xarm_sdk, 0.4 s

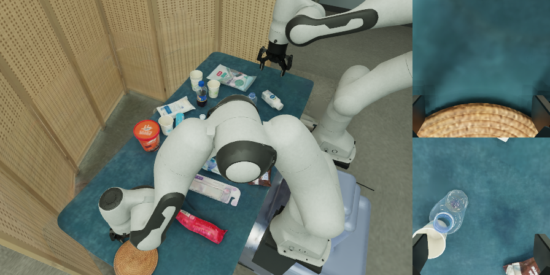R 326 -254 312, -1 0 -100, -100 2 1, 85. L 497 564 12, 1 1 -100, -74 -67 -1, 85. Camera 106 699 997, 32 -55 -78, -86 -50 0
right.set_servo_cartesian([325.8, -253.9, 312.4, 179.5, -0.2, -91.3])
right.set_gripper_position(849)
left.set_servo_cartesian([496.7, 563.9, 11.9, -179.4, 0.1, -48.0])
left.set_gripper_position(850)

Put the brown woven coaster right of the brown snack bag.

left.set_servo_cartesian([475.8, 590.2, 10.1, -179.8, 0.0, -46.3])
